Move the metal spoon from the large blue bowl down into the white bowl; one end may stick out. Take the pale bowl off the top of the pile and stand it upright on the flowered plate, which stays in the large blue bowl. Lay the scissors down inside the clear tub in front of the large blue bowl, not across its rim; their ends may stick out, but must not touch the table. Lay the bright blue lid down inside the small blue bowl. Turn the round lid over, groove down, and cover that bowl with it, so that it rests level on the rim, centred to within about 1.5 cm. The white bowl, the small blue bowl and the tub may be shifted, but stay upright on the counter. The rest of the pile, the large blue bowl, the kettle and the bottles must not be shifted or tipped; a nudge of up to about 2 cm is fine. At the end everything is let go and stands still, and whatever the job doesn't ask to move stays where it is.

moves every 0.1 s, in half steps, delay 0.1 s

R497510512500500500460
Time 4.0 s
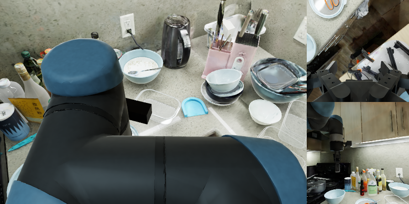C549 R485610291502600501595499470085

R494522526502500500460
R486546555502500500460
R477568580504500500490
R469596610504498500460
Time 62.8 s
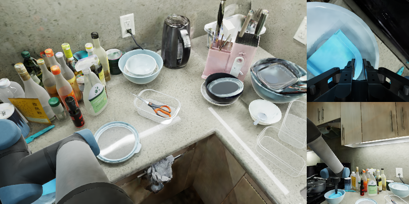C549 R398674319476597509409474532015

R500498502500500500507
R500498502500500500507
R500498502500500500507
hold
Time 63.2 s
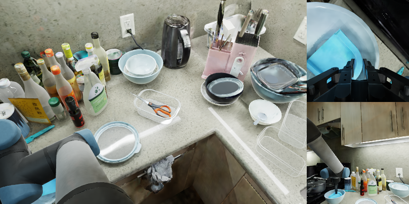C549 R398675319476597509409474532024

hold
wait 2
R504482500
R510466497
R520428495
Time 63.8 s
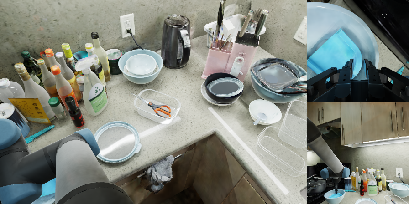C549 R398674319476597508409474532022

R530396492
R566376500503500508500
R599366507505500514500
R640400525508500524500
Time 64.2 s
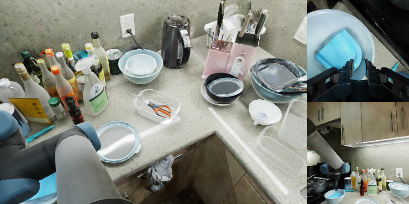C549 R403661318474596509409473532022

R671438539510500529500
R692476551512502535500
R704500558515502539500
R709512562515502541500
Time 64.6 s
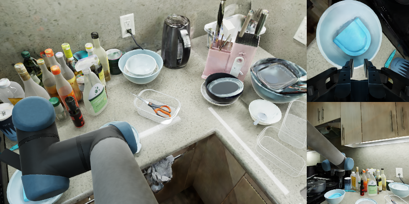C549 R423654324462592513413460531022

R713518562517500541500
R713520562517500541500
R713522562517500543500
R713522564517502543500
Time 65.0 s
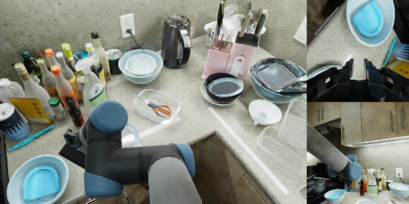C549 R448656332447583518422444528022

R713524564517502543500
R705544562517502545500
R697564561517502547500
R666592553517502547500
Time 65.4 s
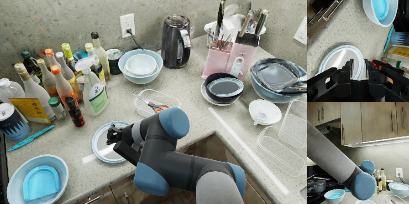C549 R473659340433571523433429523022

R637612547517502547500
R605614537515502541500
R580610531513502537500
R558590522510502527500
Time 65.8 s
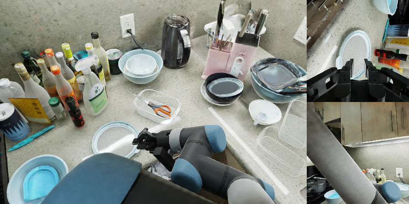C549 R489672346422556528448417518022

R541572517507502522500
R527548510505500514500
R516530505503500508500
R508518501
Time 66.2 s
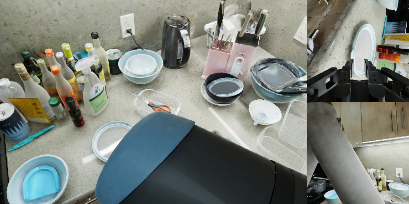C549 R494680348417548529455412516022

R504510500
R502506500
R502504500
hold
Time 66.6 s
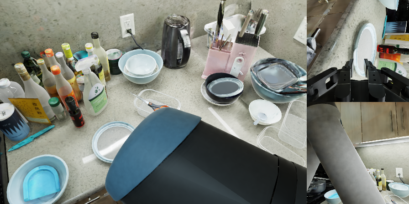C549 R494681348417547529455412516022

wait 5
R488510505
R479522509
R467528514
R459532515
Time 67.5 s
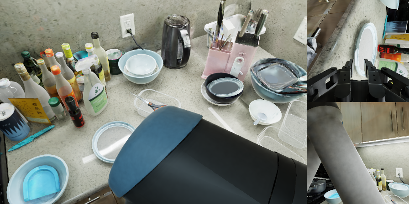C549 R493682349417547530455412516022

R459524515
R463518511
R470510508
R480506503
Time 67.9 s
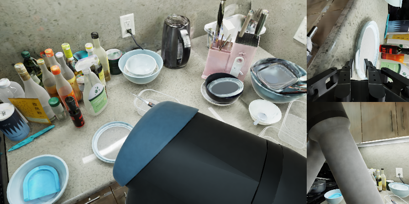C549 R489685350417547530455412516022

R486504501
R492502499
R494502498
R496500498
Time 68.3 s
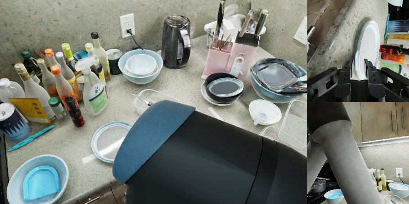C549 R488685351417547530455412516022

R496500498
R496500498
hold
hold
hold
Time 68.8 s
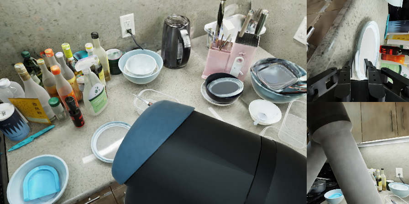C549 R488686351417547529455412516022

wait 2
R500502500
R498502502
R496502502
R494502502
R494502502
R494504502
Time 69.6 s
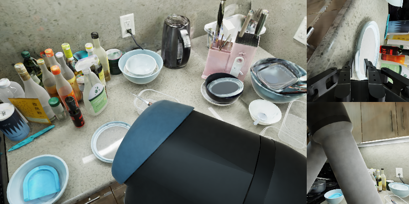C549 R487686351417547529455412516022

R494504502
R494504502
R494504502
R494504502
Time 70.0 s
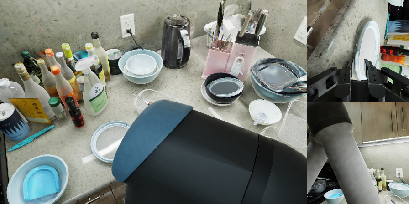C549 R486686351417547530456412516022

R500500500
R500500500
R502498498
R502496500
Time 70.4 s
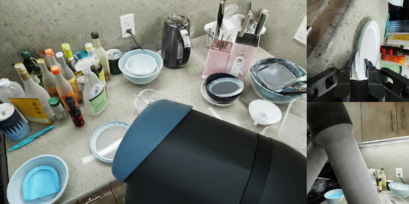C549 R486686351417547530456412516022

R504496500
R504496500
R504496502
R504496502
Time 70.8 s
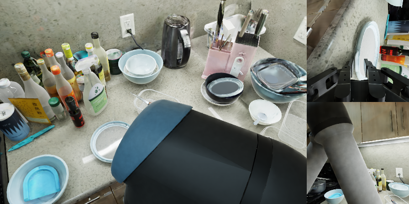C549 R486686351417547529456412516022

R504496502
R504496504502500500478
R504496504502500500478
R502498502502500500478
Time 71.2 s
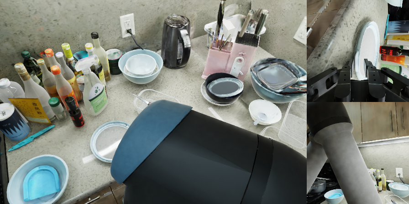C549 R486686351417547529456412516022

hold
R500500500500500500490
R500500500500500500494
R500500500500500500494
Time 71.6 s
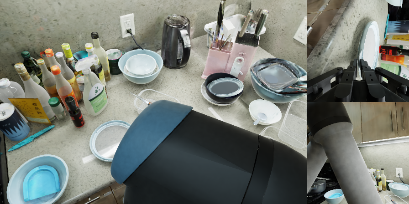C549 R487685351417547530456412515006

R498482500500500502494
R498466500
R496426500503500508494
R494390500503500512494
R488350499493502520494
R484320497484502529494
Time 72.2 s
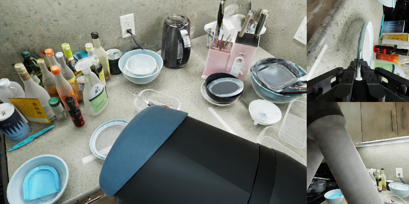C549 R486678351416545530458410515005

R477330492458504537495
R473348488435504542496
R469370484417504546496
R465386482405504549496
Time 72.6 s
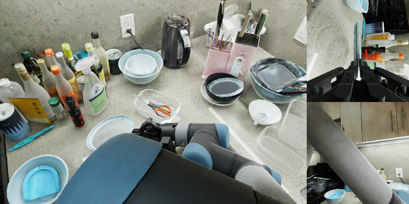C549 R484656351410535524473409532004

R463396480397504549496
R460402479395504549496
R456418477391502541496
R452434475388500534496
